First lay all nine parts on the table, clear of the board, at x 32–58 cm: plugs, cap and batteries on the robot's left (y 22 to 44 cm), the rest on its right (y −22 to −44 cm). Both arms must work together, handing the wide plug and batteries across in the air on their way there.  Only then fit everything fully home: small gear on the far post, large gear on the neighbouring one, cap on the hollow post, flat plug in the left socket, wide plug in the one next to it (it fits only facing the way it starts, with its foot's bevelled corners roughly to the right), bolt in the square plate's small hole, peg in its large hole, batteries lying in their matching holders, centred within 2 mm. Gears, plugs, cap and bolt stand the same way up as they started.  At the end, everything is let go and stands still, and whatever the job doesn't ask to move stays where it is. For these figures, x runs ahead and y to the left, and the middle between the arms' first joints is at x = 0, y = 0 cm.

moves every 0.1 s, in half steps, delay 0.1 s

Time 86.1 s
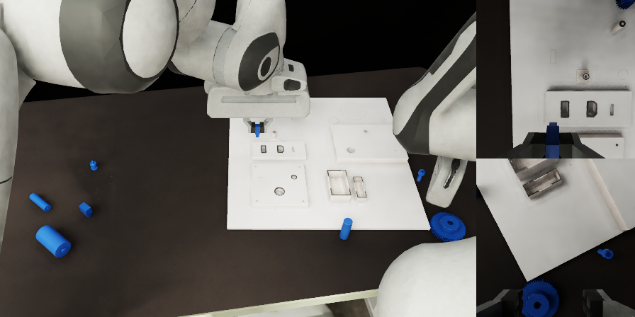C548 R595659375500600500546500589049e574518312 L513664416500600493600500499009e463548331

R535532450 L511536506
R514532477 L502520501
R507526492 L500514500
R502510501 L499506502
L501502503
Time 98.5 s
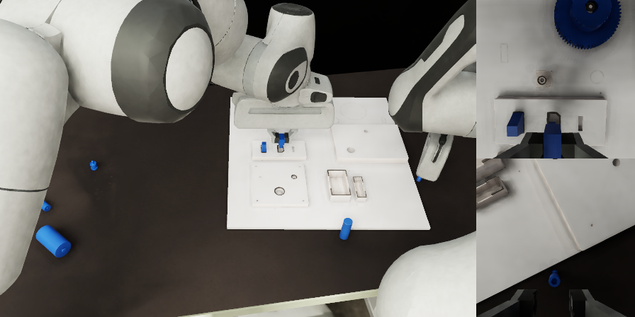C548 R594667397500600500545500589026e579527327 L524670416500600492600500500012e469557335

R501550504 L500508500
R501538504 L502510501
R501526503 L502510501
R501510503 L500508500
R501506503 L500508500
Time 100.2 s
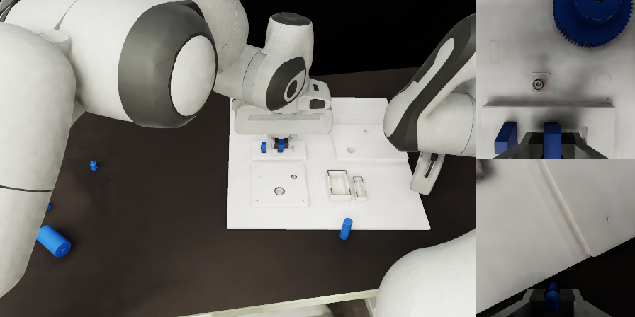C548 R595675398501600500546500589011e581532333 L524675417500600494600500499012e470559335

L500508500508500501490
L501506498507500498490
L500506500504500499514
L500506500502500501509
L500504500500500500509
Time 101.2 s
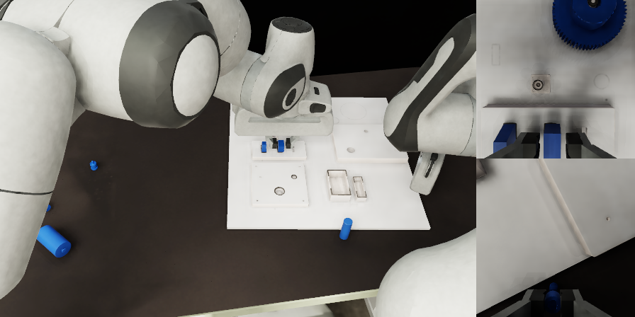C548 R595675398501600500546500589011e581532333 L524673417500600499600500499021e470556334

L470434495
L440426489
R500488500 L400448485
R500476500 L382476481
R490438499 L376504482501500498508
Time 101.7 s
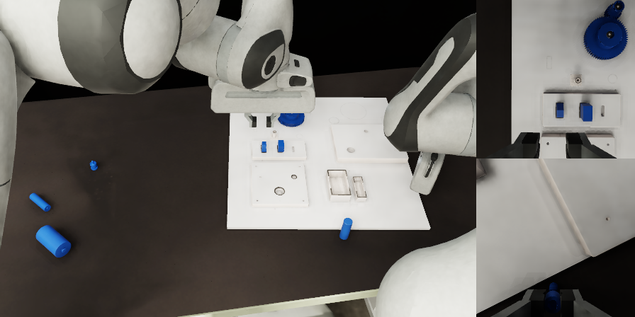C548 R595674398501600500546500589011e580531332 L509658416500600498600500499021e462544329

R480410496 L378504482501500498508
R433418493497500497490 L378496482500502500506
R393446493 L380496483
R363482496497500495490 L380502483
R367492496497502495490 L378502482
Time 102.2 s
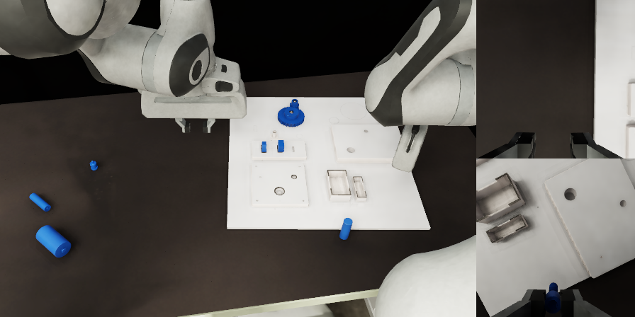C548 R574659398502600499545500589011e570523323 L473659412500600498600500499027e448534325

R378496495496502492490 L377500484
R375496498497500495490 L379498485
R374496500497500495490 L381500483501500498500
R379500499497502495490 L381500483
R401518500497502495490 L392508485
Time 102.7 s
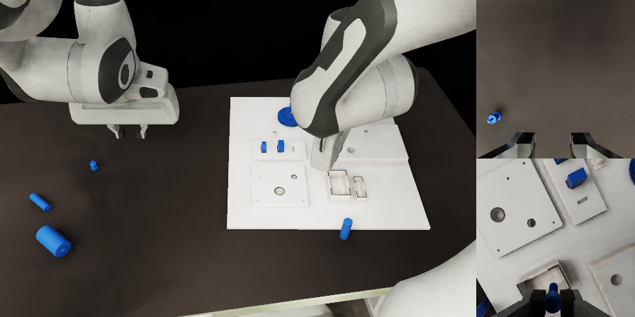C548 R541659397507600496546500589011e559523324 L441659408500600499600500500027e437531322

R420530502499500496490 L401518488
R460540502 L435534492
R482538505499500497490 L458544495
R499526502 L485536500
R499516504 L496524501
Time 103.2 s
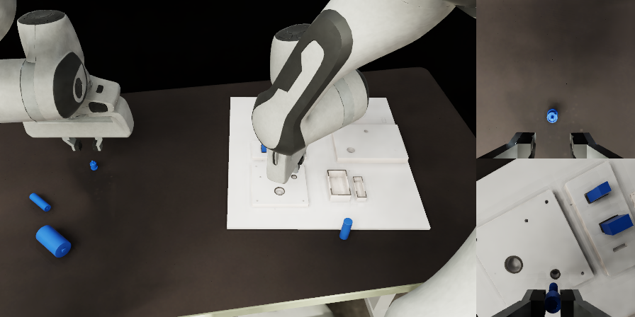C548 R530668397509599494546501589011e554528331 L424667406500600499600500499027e431533324

L499508502
hold
R502496501
R502496501
R500496500
hold
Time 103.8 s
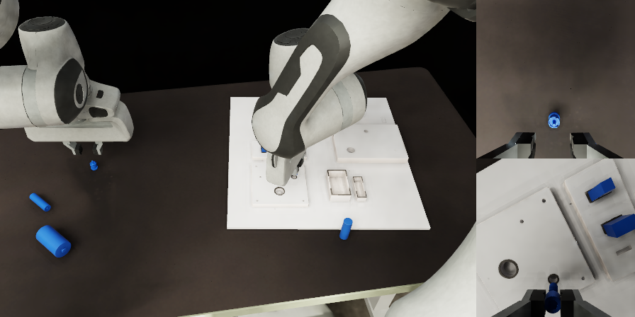C548 R530669397509599494546501589011e554529332 L424667406501600499600499499027e430534326

hold
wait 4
L500512500
L500526500
R500504500 L500544500
R502508501 L500548500
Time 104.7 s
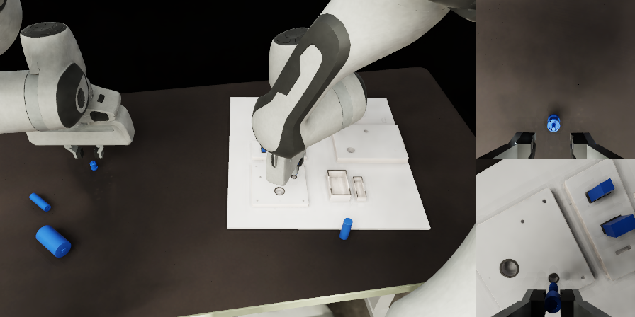C548 R530669397510599494546501589011e553529332 L424672406501600499600499499027e430536328

R502512501 L500536500
R499514502 L499520502
R499512502 L499506502
R499510502 L500504500
R499510504 L500502500502500501490
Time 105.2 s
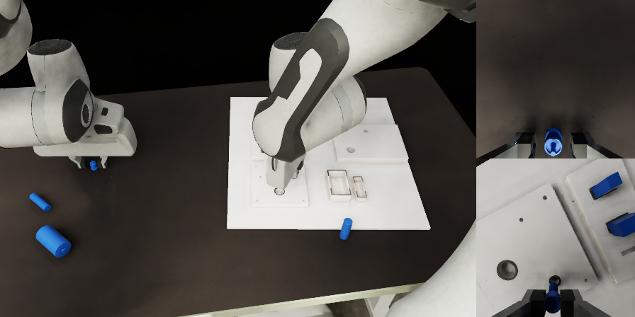C548 R530671397510599494546501589011e553530333 L424678406501600499600499499027e430540331

R496510505 L500500500502500501490
R496510505 L501498498500500500479
R497510503 L501498498499500502486
R499510502 L500498500500500500488
R499510502 L500498500500500500488
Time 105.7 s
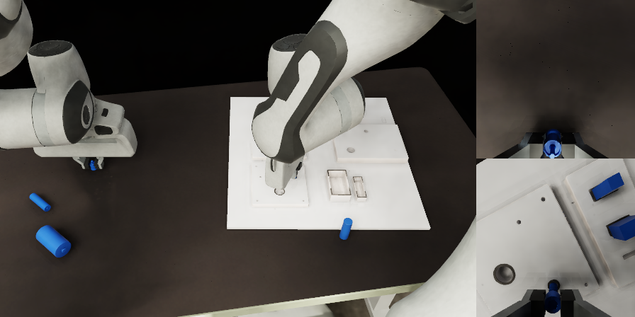C548 R529672397510599495546500589011e553531334 L424678406500600499600500499012e430541331

R500508500 L500500500500500500488
hold
hold
hold
hold
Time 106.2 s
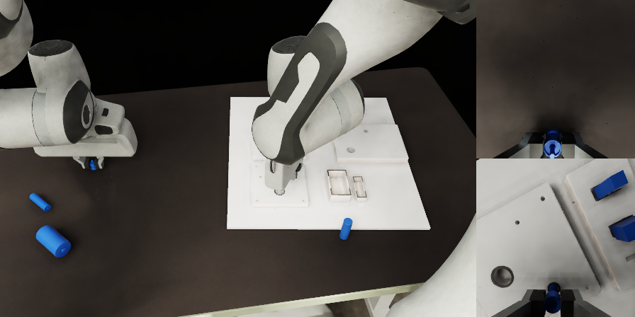C548 R529672397510599494546501589011e553531335 L424678406501600499600499499012e430539330

R502504501503500503490 L500488500
R502506501505500506490 L500476500
R503508499505500510490 L504442499
R503508499505500512490 L509420499
R503508499505500510490 L550416507
R503506499504500508490 L587430517
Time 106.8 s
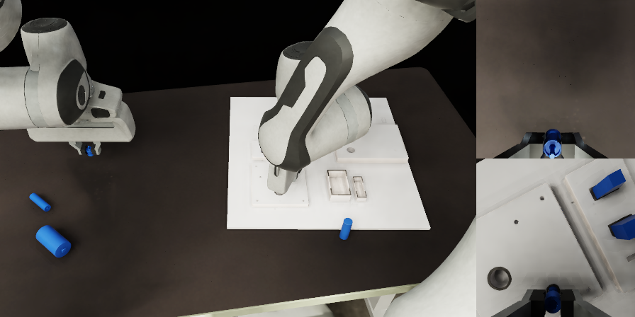C548 R530674397503600499546500589011e555532336 L427663407500600500600500499012e433534325

R501506498501500504514 L622468526
R501506498499500502509 L623492530
R501506498499500502509 L616504531
R499500502 L620504532
R499490502 L623500530
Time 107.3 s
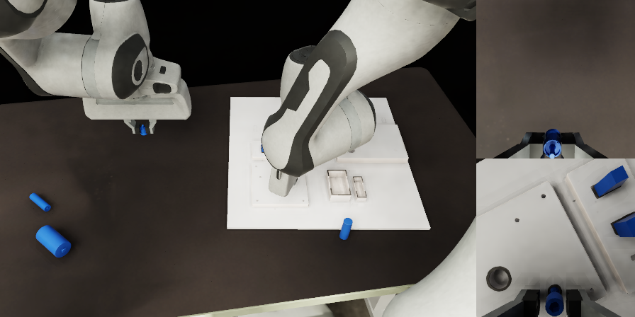C548 R530674397501600500546500589021e556531335 L459658414501600500600499499012e443534325

R500482500 L622502532
R498462499 L619504534
R499448497 L619504534
R516434469 L620500532
R533430441 L622500532
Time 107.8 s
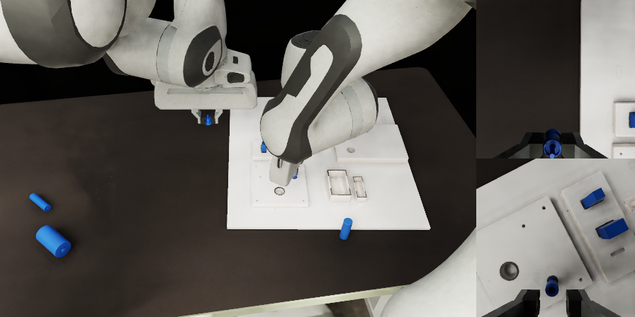C548 R530665396501600500546500589021e557526328 L492658421501600500600499499012e455542330

R557454407 L618506531
R563478394 L616510532
R560502395499500502511 L595526526
R554504408502500501511 L575538522
R543508432502498501508 L538544514
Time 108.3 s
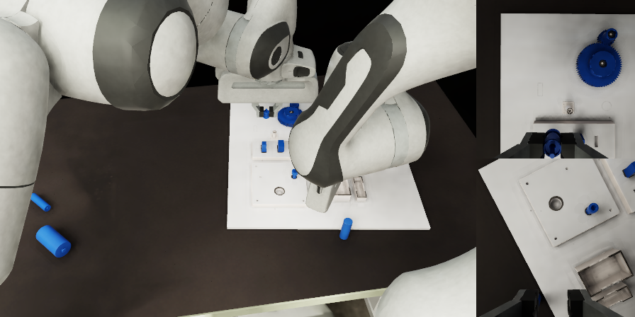C548 R544659374501600499546500589027e560516311 L517662427500600499600500499012e466554334

R532514445 L518540510
R520518471 L503526503
R511518487 L501516503
R503512499 L501508503
R500506500 L501504503
